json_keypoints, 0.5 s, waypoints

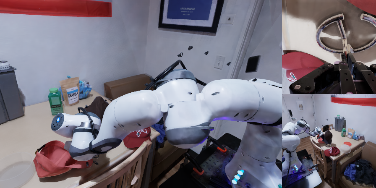R 607 322 61, 25 -62 -75, 93 37 0, 9. Camera -54 625 691, 68 -59 -43, -63 -77 7
{"arm": {"points": [577.1, 396.2, 150.5, 593.5, 317.0, 60.7, 620.0, 327.7, 60.7]}}

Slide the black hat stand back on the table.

{"arm": {"points": [606.3, 387.7, 167.0, 636.5, 312.9, 77.6, 654.0, 322.7, 77.6]}}
